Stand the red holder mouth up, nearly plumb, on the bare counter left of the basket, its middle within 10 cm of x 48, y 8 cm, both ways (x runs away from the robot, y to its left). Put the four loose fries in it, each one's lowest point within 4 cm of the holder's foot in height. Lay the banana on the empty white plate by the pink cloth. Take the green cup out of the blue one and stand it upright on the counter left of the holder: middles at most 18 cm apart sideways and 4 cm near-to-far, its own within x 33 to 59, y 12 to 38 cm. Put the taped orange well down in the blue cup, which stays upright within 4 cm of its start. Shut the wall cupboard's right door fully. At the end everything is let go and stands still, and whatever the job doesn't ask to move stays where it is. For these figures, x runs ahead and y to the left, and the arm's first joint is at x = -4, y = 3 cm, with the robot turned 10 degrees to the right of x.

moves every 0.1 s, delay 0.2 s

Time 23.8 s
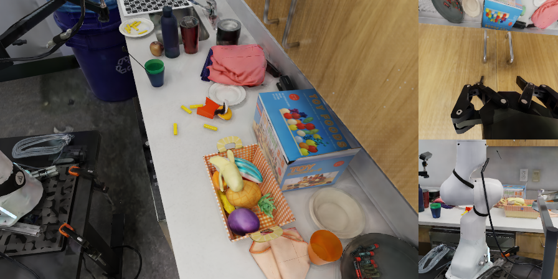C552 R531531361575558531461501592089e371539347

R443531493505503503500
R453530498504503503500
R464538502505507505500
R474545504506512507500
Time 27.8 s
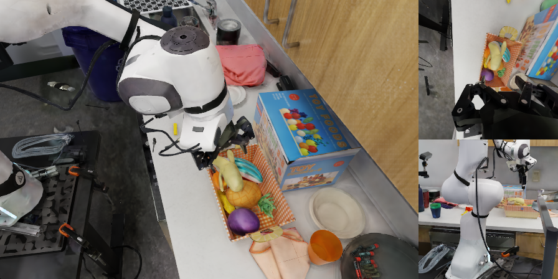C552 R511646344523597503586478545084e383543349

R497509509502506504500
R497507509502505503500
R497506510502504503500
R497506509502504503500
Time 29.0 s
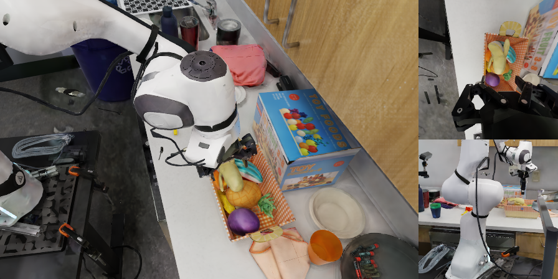C552 R511656343517598505592482534084e390546350

R496497509
R496497505
R497497502
R497497499
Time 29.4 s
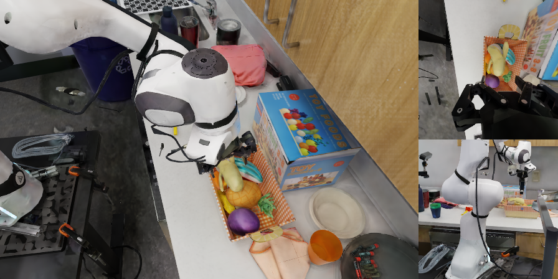C552 R511656345516598506593483533084e390546351

R497497498
R497497498
R497498498
R497499499
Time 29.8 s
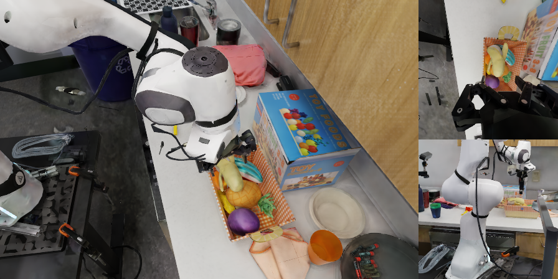C552 R511655346516599506593483533084e390546351

R498501499
R498502499
R498502499
R498502500
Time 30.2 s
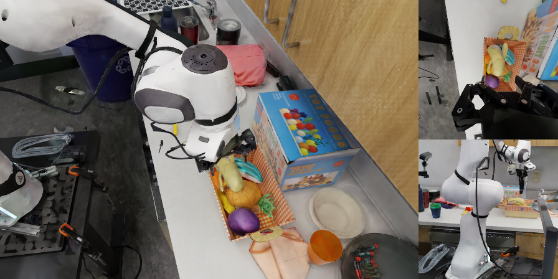C552 R511655346516599506593483533084e390546350

hold
hold
hold
hold
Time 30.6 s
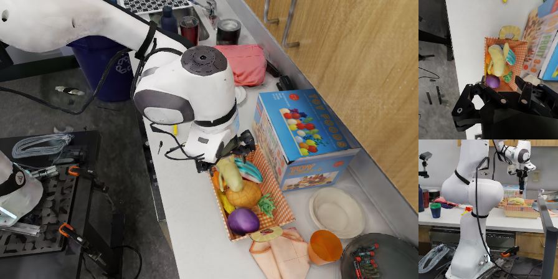C552 R510655345516599506593483533084e390546350

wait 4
R501504505
R501509509
R501519520500498500500
R502527529500497500500
R503526526
R506531522
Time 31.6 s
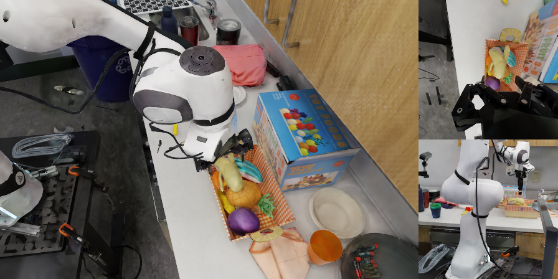C552 R509657348515599506592483534084e390546351

R509534517
R510536511
R511537508
R511533506
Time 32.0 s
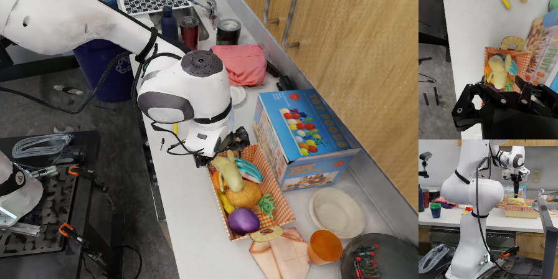C552 R509664355515599506592484537084e392548353

R511528505
R511521504
R511516503
R510510503
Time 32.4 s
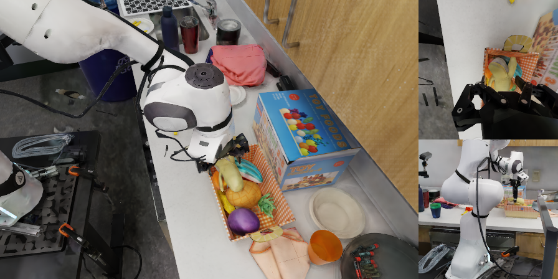C552 R510672356515599505592484537084e396550354

R510507503
R510506503
R510505503
R510505503
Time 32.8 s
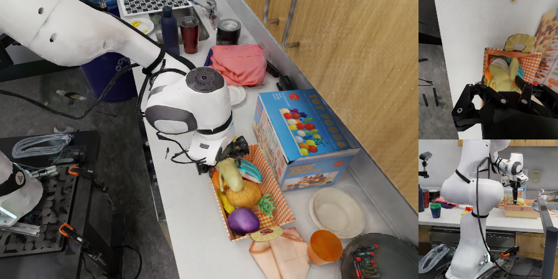C552 R510674356515599505592484536084e398551355

R509505502
R508504501501499499460
R506503500500498499460
R503501500500499500460
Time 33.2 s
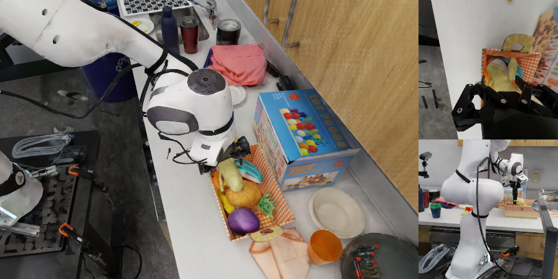C552 R511675357515599506592483535082e399552355

R501500500500499500460
R499499500500500500460
R498498499500500500460
R498499499500500500460
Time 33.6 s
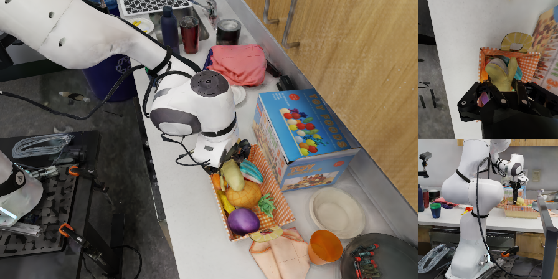C552 R513676357516599506592483536053e400553355

R498499499500500500460
R498499500500500500460
R498499500500500500460
R498499500
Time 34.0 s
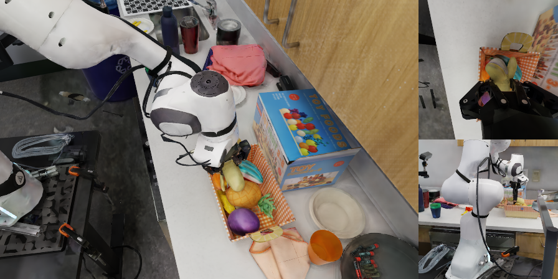C552 R513676357516599506592483536043e400553355

R498499500
R498499500
R498499500
R498490500
R498481500
R497460500
R496443501
R488446512499497502490
R481457523499495502490
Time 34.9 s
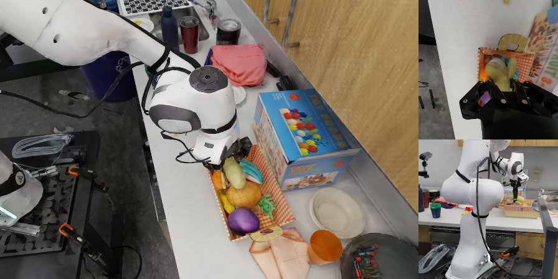C552 R513671357517598507591481536043e398551355

R479475526498495502490
R478492534498494502490
R477503538498493503490
R478508542497493503490
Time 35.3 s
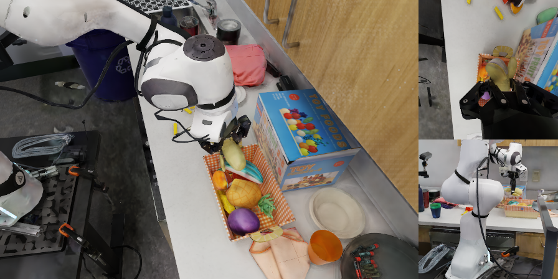C552 R511658363518598509589480542043e391547354

R483506530497495502490
R486505531497495501490
R489505533498494500490
R490506539498493500490
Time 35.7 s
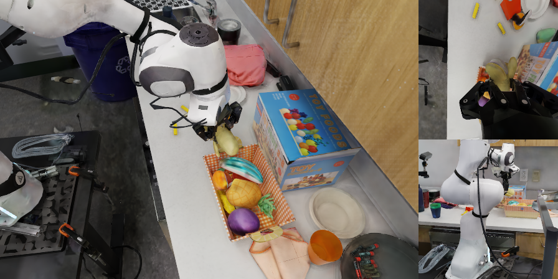C552 R507660376515598510585482549043e389546356

R492506530498495500490
R495508532497494500490
R498511533497494500490
R499513539497492499490
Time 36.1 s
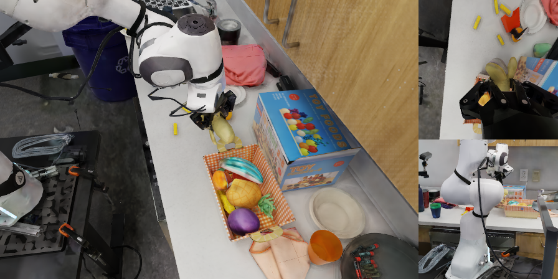C552 R504660387514598512581482555043e389546358

R502512531497494499490
R506512534497494499490
R509512536497493499490
R510513542497492499490
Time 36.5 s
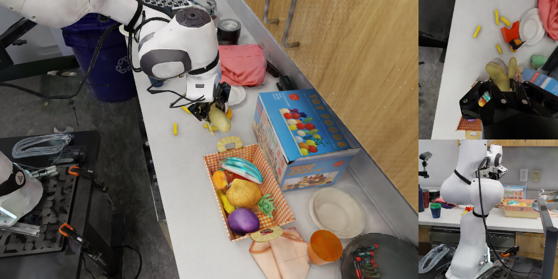C552 R501662397513598513577482561043e390547361

R510512533497494499490
R511514535497493499490
R512515537497493499490
R513515543497491499490
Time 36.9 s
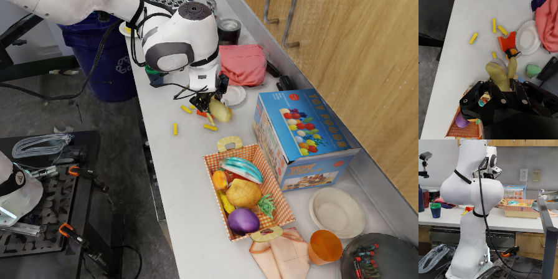C552 R501664408512598513572482567043e392549364

R511513534497493499490
R512515535497492500490
R513516537497492500490
R514517542497491500490
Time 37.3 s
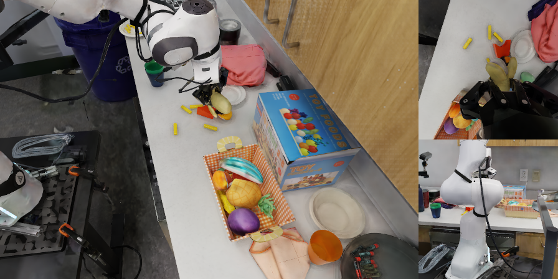C552 R502667420512598514567482572042e395553368

R511515533497493500490
R512516535497492501490
R513517537496491501490
R514518542496490501490
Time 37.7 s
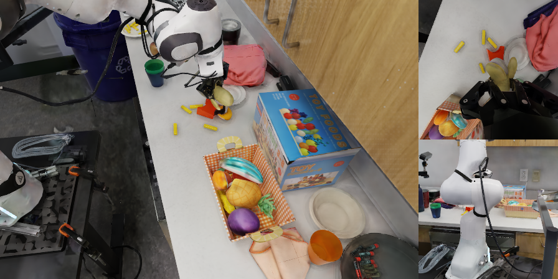C552 R504670430511598515562481576042e399557372

R513516534496492500490
R514518536497492500490
R516519537496491500490
R518521541496490501490
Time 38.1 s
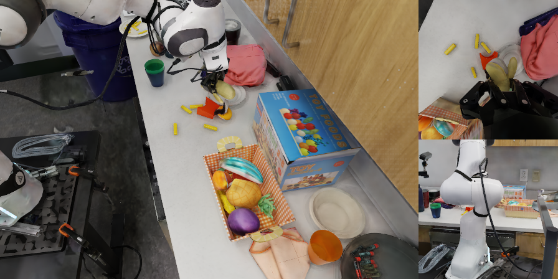C552 R506673441510598516555481581042e403563377

R515518533496492500490
R517520532497493500490
R517520529496493500490
R517519528496493500490
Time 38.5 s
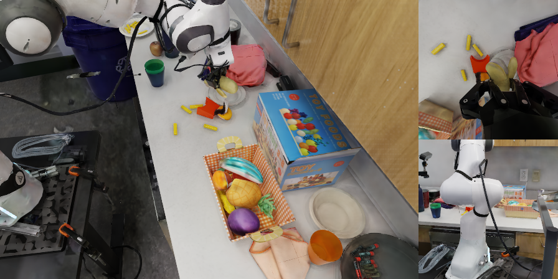C552 R508676451509598516549482585042e408570381

R517517526496493500490
R515516523497494500490
R513514519497495500490
R511513515497496499490
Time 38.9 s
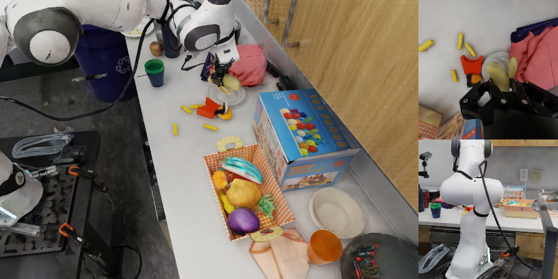C552 R512679458507598517544482588042e411578385

R509512513496497499490
R507512512496497499490
R506511512496497500490
R506511512496497500490
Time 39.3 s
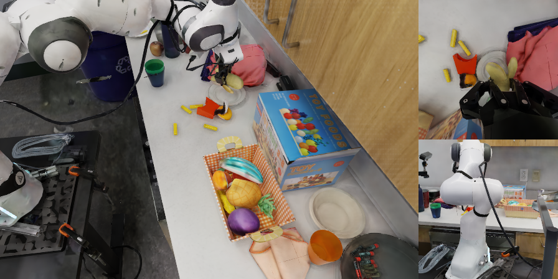C552 R514681462507598517541481589042e414584387

R506511511496497499490
R505510508496497499490
R503509506496498499490
R502508504496498499490
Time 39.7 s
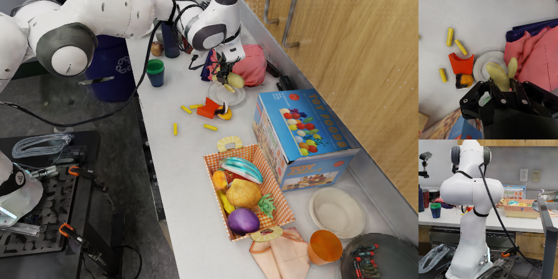C552 R515682464506598517540482590042e415587388

R501506503496499500490
R501506502496499500490
R500506502496499500490
R501506503497499499490
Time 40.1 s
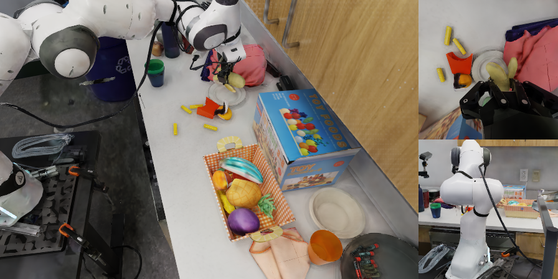C552 R516683465506598517539482590042e415589389

R501505502
R501503501
R502500498
R501498498
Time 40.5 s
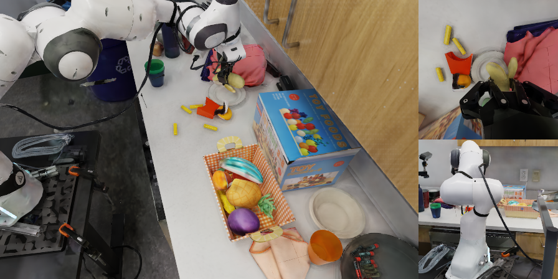C552 R516685466506599515537484592042e415591390

R501498498
R499499499
R499499499
hold
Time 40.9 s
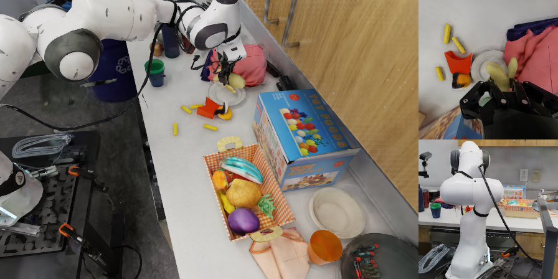C552 R517685466507599514537484591042e415592390

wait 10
R498504499
R498507498
R498516498
R499524497
R500528498
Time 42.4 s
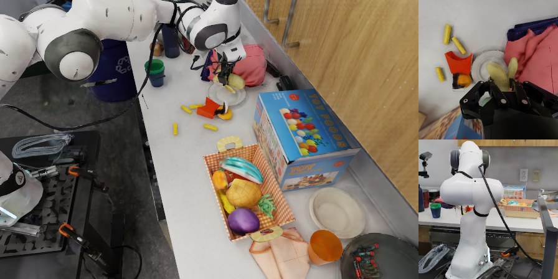C552 R516685466506599514538485591042e415592390

R502531500
R504527501
R505522502
R506514503
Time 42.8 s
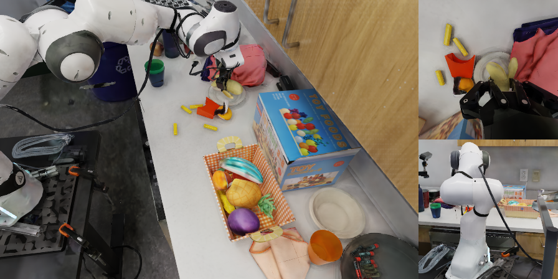C552 R514692464505599512538487591041e416593390

R506508504
R506505504
R506504504
R506504504502499498526
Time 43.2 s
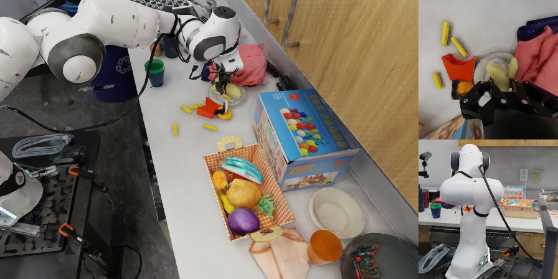C552 R514695464505599512538487591041e416595391

R505505503502499499526
R503504502501499499526
R503503502501499500519
R502501502501499500511
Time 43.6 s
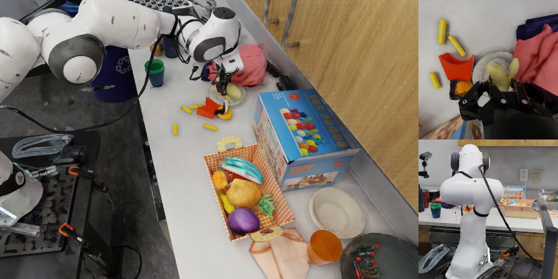C552 R515696464506599513538485591052e416595391

R502499502
R502498502
R501499502
hold
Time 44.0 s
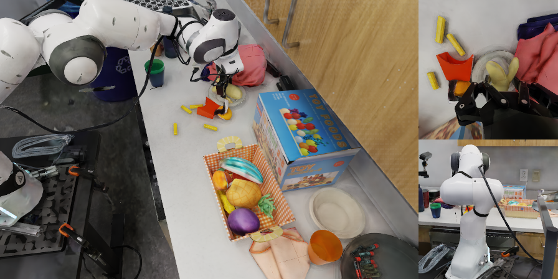C552 R515696464507599513538485591067e416596391

hold
hold
hold
hold
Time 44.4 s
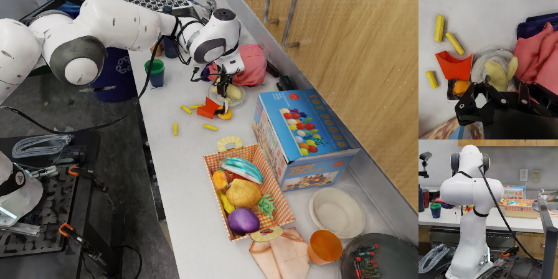C552 R516696464507599514537485591067e416596391

R499490499
R498481498
R495461494
R490444490498501501500
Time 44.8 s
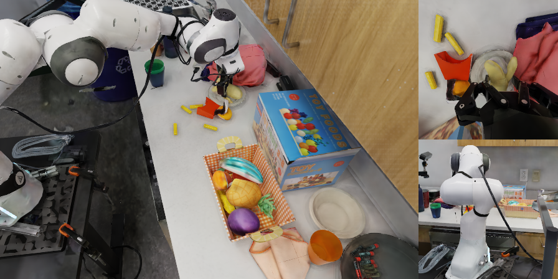C552 R516696465507599514537484591067e416596390

R478450478495503500516
R465463467491506500516
R454482456488508499513
R459493459488508499500
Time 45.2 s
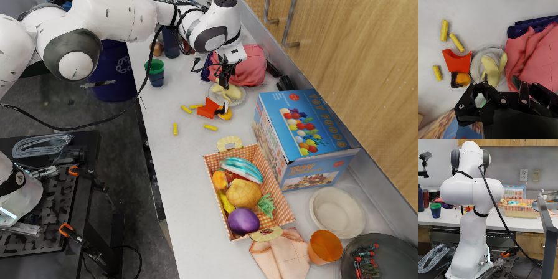C552 R517684465509598515537483591074e415590389

R460498458488508497505
R463498459489508496505
R466498459490508495500
R468497462491507496500
